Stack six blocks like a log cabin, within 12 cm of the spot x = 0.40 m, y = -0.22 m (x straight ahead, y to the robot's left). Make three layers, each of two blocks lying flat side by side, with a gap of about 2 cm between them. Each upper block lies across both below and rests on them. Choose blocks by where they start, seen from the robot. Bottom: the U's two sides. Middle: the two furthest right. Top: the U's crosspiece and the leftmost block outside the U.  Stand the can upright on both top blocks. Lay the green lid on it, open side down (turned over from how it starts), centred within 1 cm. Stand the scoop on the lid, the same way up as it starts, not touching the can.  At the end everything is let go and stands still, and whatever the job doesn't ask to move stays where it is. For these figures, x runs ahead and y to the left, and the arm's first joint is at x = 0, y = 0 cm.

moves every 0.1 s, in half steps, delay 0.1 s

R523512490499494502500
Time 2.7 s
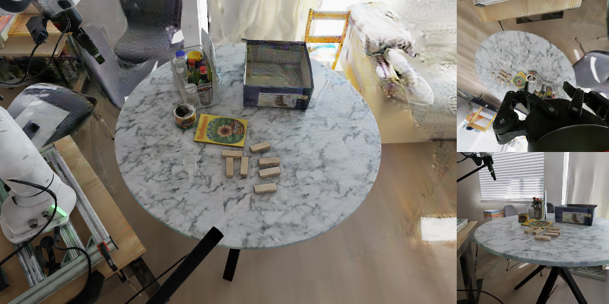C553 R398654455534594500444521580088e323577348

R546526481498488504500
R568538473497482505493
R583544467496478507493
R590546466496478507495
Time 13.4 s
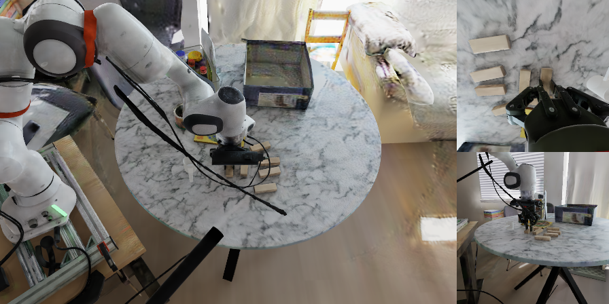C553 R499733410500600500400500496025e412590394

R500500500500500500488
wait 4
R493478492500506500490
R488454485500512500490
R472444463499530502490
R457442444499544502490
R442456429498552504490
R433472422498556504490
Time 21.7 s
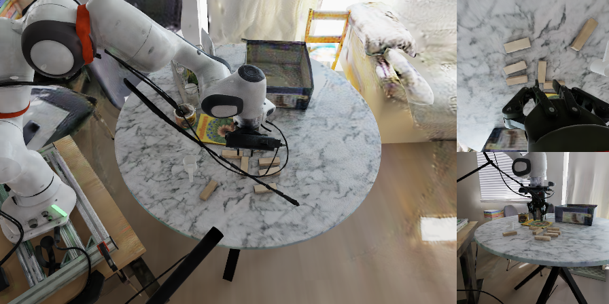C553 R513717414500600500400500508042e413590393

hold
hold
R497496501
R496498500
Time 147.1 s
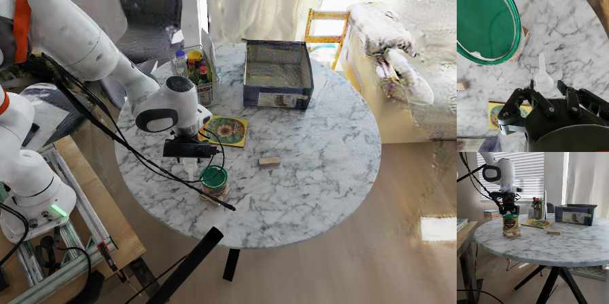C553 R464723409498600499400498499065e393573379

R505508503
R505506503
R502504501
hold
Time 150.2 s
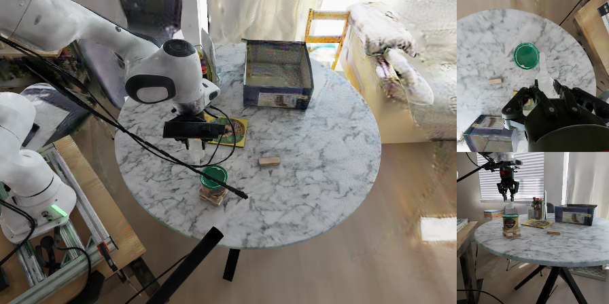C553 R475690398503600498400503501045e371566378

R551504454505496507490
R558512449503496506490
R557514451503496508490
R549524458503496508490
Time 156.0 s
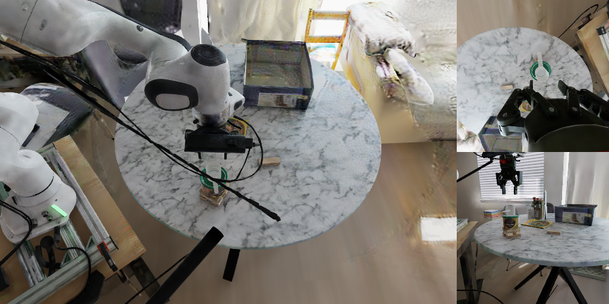C553 R487682384499600500400499499068e379568374

hold
hold
hold
hold
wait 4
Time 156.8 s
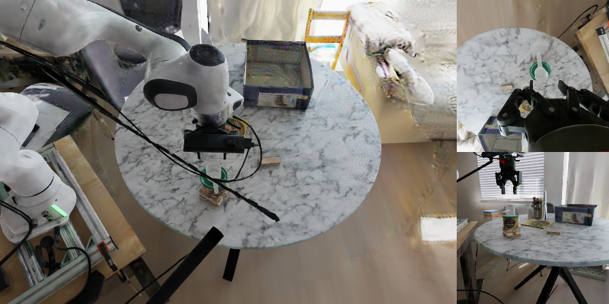C553 R487682384499600500400499499068e378567374

hold
hold
hold
hold
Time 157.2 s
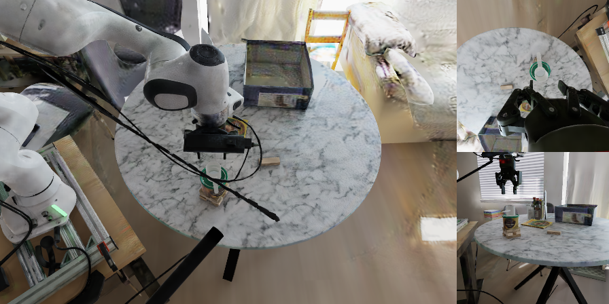C553 R487682384499600500400499499068e378567374

hold
hold
hold
hold
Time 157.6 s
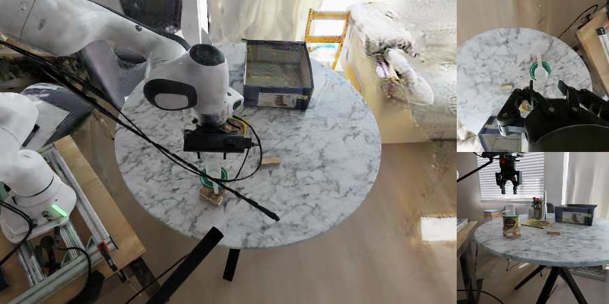C553 R487682384499600500400499499068e378567374

hold
hold
hold
hold
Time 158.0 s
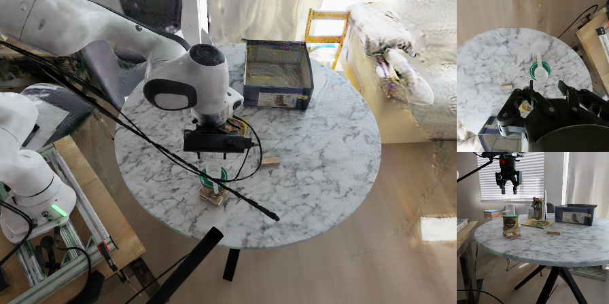C553 R487682384499600500400499499068e378567374

done
